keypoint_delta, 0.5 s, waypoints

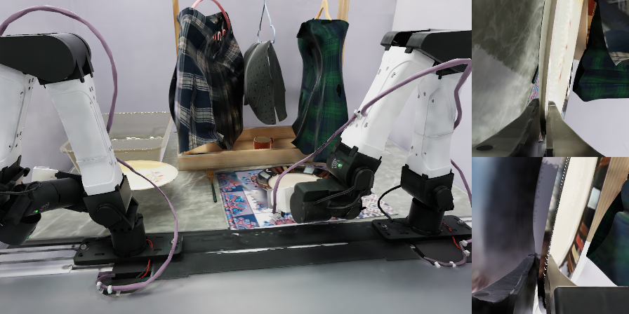R 192 400 687, -25 45 86, -12 -89 44, 9. L -278 353 645, 31 33 89, 11 -95 30, 7. Camera 439, 0 39 92, 100 0 0

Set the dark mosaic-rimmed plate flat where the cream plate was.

R501497502498476512500491501 L500500500500505498501492502
